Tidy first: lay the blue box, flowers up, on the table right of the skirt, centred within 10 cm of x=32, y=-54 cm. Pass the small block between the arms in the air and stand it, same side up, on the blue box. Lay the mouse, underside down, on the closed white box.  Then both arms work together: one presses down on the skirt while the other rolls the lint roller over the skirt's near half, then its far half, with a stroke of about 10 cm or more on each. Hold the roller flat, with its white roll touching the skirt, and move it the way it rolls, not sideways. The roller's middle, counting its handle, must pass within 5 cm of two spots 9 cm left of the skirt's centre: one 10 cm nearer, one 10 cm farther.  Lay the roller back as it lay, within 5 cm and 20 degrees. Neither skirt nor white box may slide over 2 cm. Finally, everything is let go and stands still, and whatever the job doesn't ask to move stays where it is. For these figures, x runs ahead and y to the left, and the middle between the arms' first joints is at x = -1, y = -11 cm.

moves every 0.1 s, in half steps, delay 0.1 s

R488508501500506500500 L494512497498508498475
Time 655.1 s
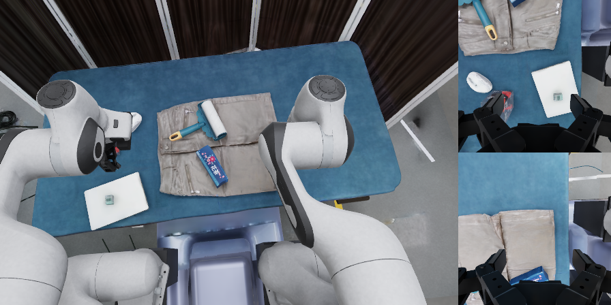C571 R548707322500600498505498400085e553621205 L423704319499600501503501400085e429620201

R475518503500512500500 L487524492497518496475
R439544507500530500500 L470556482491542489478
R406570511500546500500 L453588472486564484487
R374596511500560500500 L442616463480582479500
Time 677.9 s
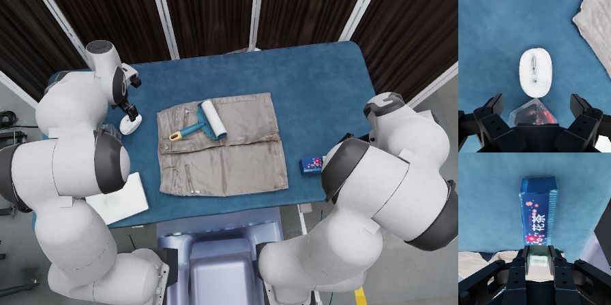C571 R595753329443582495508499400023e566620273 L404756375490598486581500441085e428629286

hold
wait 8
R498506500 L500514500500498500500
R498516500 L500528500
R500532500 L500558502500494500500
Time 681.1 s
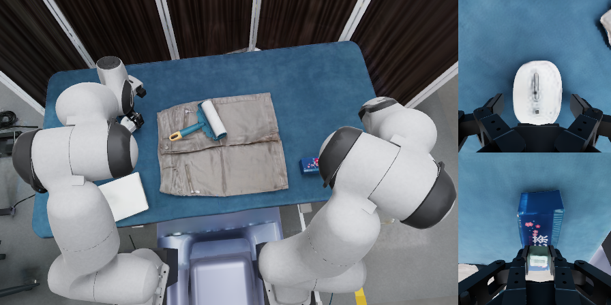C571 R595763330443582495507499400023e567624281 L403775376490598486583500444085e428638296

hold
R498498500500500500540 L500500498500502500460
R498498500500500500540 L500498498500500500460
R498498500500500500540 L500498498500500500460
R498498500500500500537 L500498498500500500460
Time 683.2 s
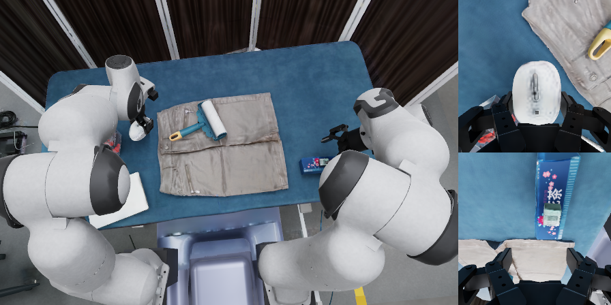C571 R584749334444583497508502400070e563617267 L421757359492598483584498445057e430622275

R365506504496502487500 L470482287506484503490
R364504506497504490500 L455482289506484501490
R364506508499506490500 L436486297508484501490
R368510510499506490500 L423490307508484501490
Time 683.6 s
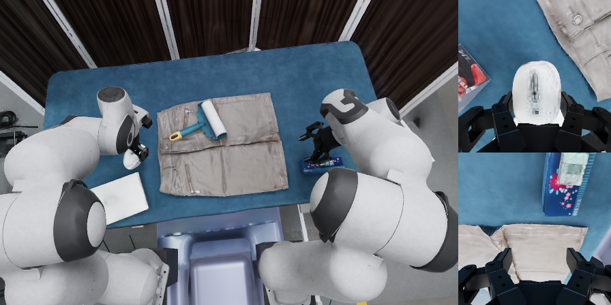C571 R565751337448585495510500401070e559615262 L416756331491598481587498451057e425615256

R382520508499506490500 L416502327510484499490
R395530505499506490500 L417514341510484499490
R421542502499506494500 L435536375510488499490
R442552499499504496500 L453556404508494499490
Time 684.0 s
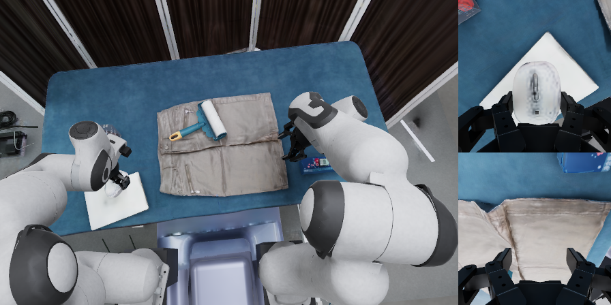C571 R547753339452588496510501400070e555614261 L402758306493598481590499457057e419612238

R468560498496504498500 L479568441
R486564498 L492576467
R496556498 L498568486
R500546500 L497560494
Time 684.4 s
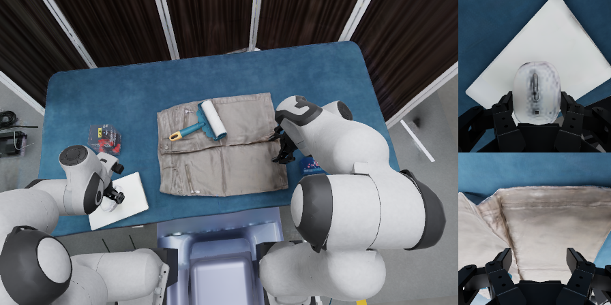C571 R541759339452588497507500400070e553616265 L398766297494599485592499460057e418613237

R500530504 L495542495
R499518508 L494526497
R499512510 L494512501
R497510510 L493506505
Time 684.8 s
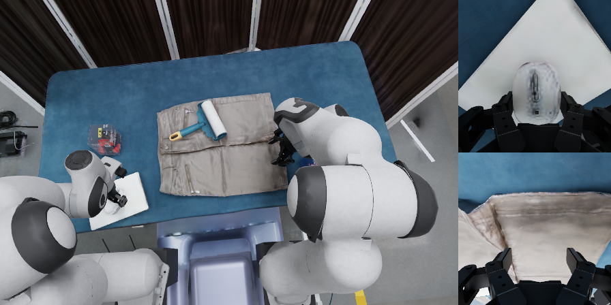C571 R542763338452588496507499400070e552617269 L398772296495599484591498459057e417613247

R497510508 L495502505
R497510506 L495502505
R498510504 L496502503
R500508504 L498502502
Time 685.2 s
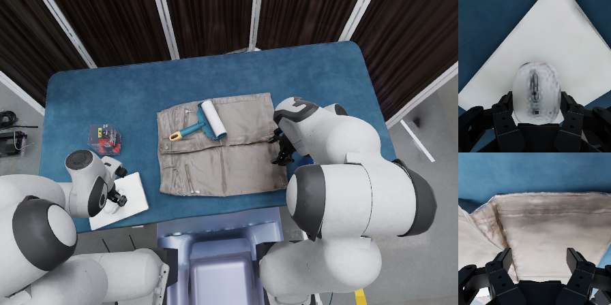C571 R541763339452588496508500400070e552617270 L398772296494599484591499458057e417613248

R500504502
hold
hold
hold
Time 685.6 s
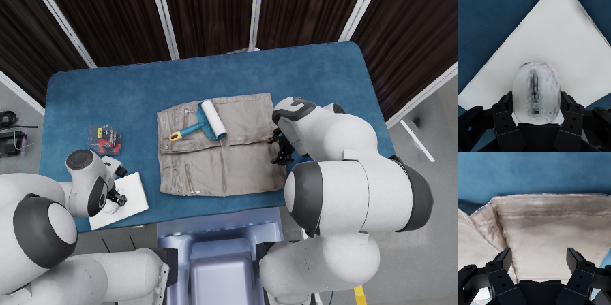C571 R541765339453588495508499400070e551618271 L397772297493598484591500459057e417613249

hold
hold
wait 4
L500500500500500500528
L500500500500500500528
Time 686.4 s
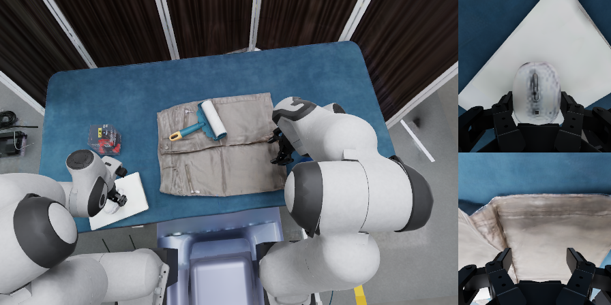C571 R541765339453588496508499400070e551618271 L397772297493598484591500459057e417613249

L500500500500500500528
L500500500500500500522
L500484500500500500513
R500500498 L500468498500500500506
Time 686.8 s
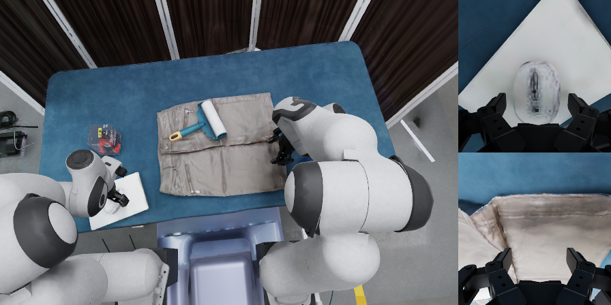C571 R541765339453588496508499400070e551618271 L397772297493599484591500459082e417613248

R500502498 L502424500
R500506498 L504384499
R500510498 L519366512
R500514496 L535364524504504497500
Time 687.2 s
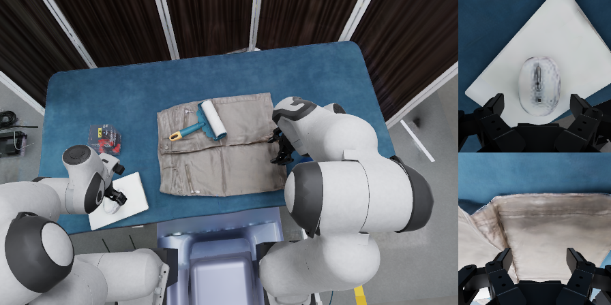C571 R541764340453588496508500400070e551617271 L396765298492598483591500459085e418613239

R500520496 L565392546511516489500
R502526496 L585422563514526484500
R502532496 L606458586517536478500
R502536496 L620482603515540476500
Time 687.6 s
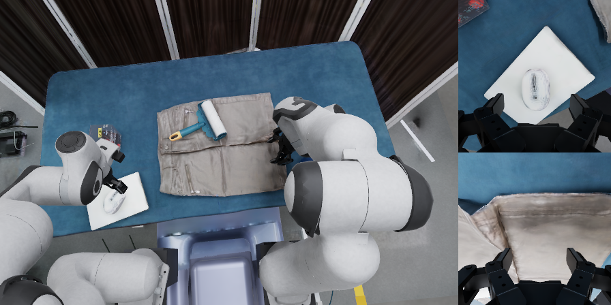C571 R541765340452588497507500400070e551618272 L404750306494599491589501454085e418614221

R500536496 L626498620517544476500
R500536498 L625510630517544478500
R500534500 L620518636517544480500
R500532502 L616522639517544480500
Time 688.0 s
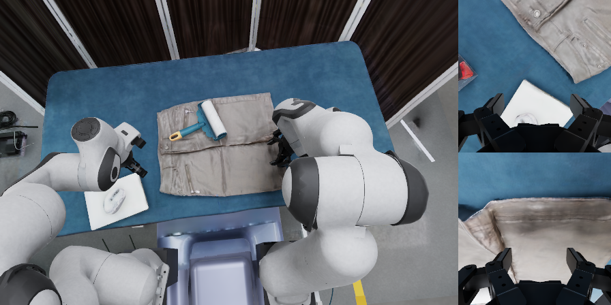C571 R541768339452588497507500400070e550619274 L424747323506600502578497437085e416613229

R500530504 L614522641516544482500
R501528506 L611522645518544482500
R501526508 L608522642518542484500
R501524508 L604522640520542486500
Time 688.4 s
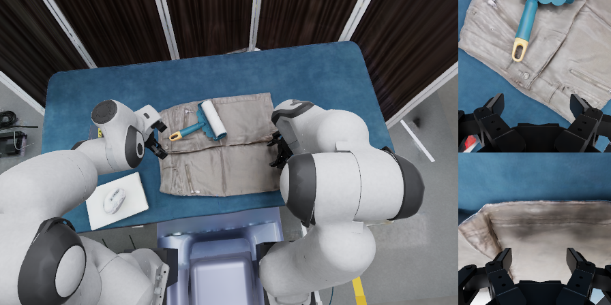C571 R541770338452588497507500400070e550619276 L443748342519598509564495423085e423613248

R501524508 L588522624518538488500
R501522506 L575520608515532490500
R501520506 L557516579511526491500
R501518506 L541512557507520493500
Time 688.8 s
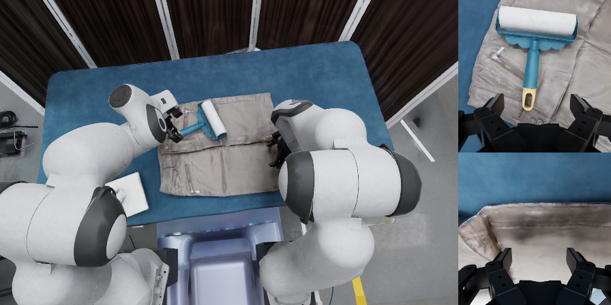C571 R541771338453588497507500400070e550620277 L456749359527595515550499414085e434616261

R501516506 L526508531503514494500
R501516508 L516504516501510494500
R501514506 L511500505499508494500
R503510504 L510500499499506492500
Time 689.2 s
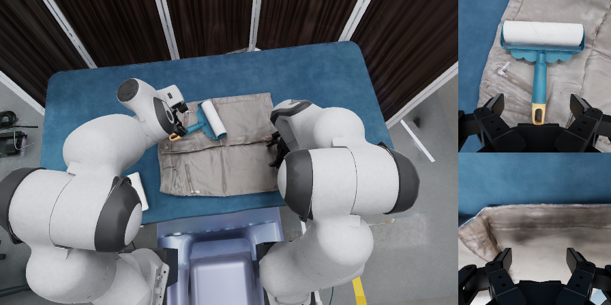C571 R541772339453588496508500400070e549621278 L459751365527595516546502411085e439619266

R504506502 L508498499499506492500
L508500497499506492500
L506500499499504494500
R498496500 L504500500
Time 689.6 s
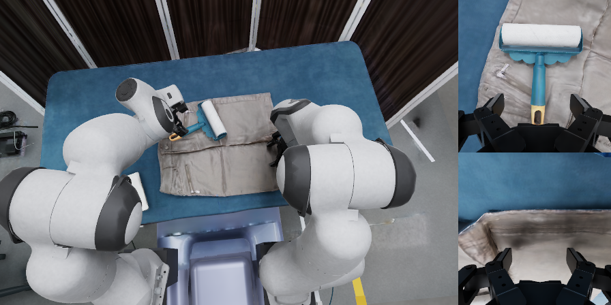C571 R542774339453588496508499400070e549622280 L460751365530594515545500411085e439619267

R498496500
R498496498
R498496498
R498496498
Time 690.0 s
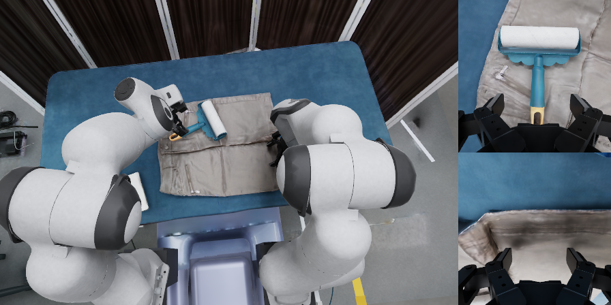C571 R541774339453588496508499400070e549622280 L460751365531594515544500410085e438619267

R498496498
R498496498
R498496498
R498496498
R498500498 L508514503500502500477
R499506496 L515528506500502500477
R499512496 L529560510500504502481
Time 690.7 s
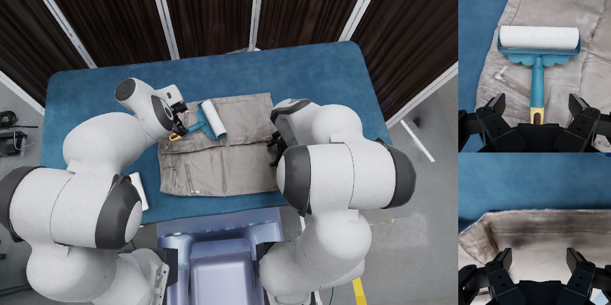C571 R541774339453588496508499400070e549622280 L461751365531594515544499410077e439619268

R501518494 L538588515500506502489
R503524492 L534604518501504504500
R505530491 L524610521503502506500
R505532491 L508590519503500506500
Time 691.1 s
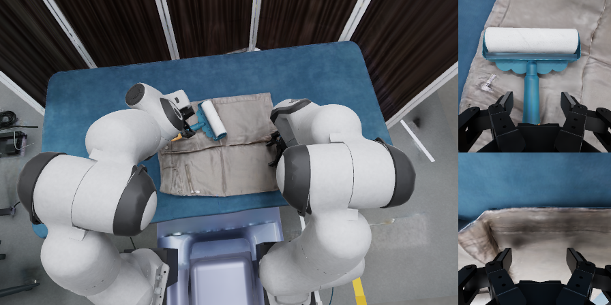C571 R541774339452588497508500400070e549622281 L467761365533593513542497409062e444624274

R507532493 L498568518503500506500
R507526495 L492536517503500504500
R506522497 L492514517506500503500
R506520497 L492500515506500503500
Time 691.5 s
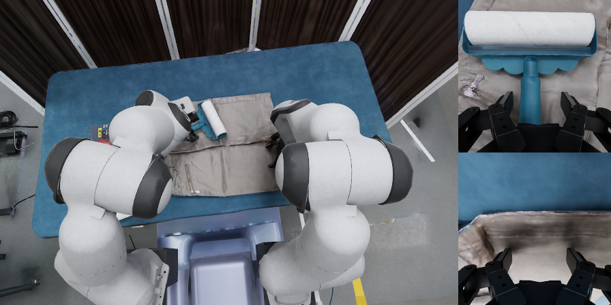C571 R541776339452587497507500400070e549623282 L468772366532594512541497409062e449630282

R506520497 L495496511506500503500
R506520497 L495496507
R506520497 L495496505
R506520497 L496498503
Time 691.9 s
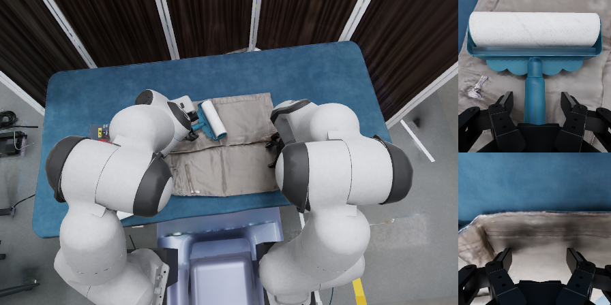C571 R541776339452588497507501400070e549623282 L468772367532594513541498409062e449630282

R506518497 L496498501
R506518497
R506516497
R506516497 L499500496
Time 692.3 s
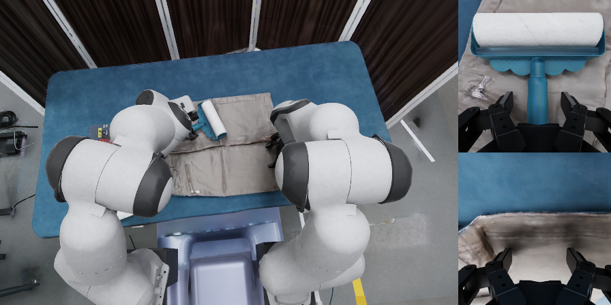C571 R541777339452588497507500400070e549623283 L467772368531594514541500409062e449630282

R506516497 L499500496
R506516497 L499500496
R506516497 L499500496
R506516497 L499500496
R506516497 L499500496
R506516497 L500500496
R506516497
R506516497
R506516497
